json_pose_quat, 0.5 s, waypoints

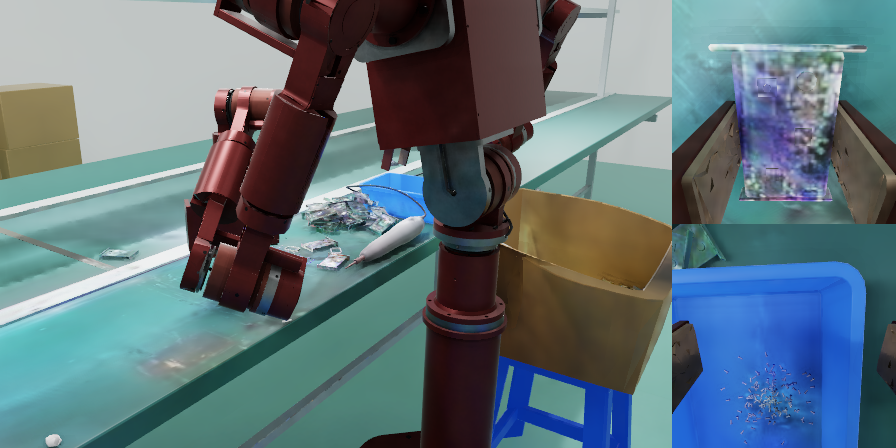R 322 -407 106, 21 2 -98, -1 -100 -3, 74. L 231 266 38, 0 0 -100, -61 -79 0, 34. Camera -444 939 440, 55 -78 -31, -82 -58 0
{"right": {"position": [0.322, -0.407, 0.106], "rotation": [0.013, -0.994, 0.006, -0.104], "gripper": 0.074}, "left": {"position": [0.231, 0.266, 0.038], "rotation": [0.002, -0.947, 0.321, 0.000], "gripper": 0.034}}

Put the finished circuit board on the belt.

{"left": {"position": [0.360, 0.316, 0.056], "rotation": [0.002, -0.948, 0.320, -0.003], "gripper": 0.026}}
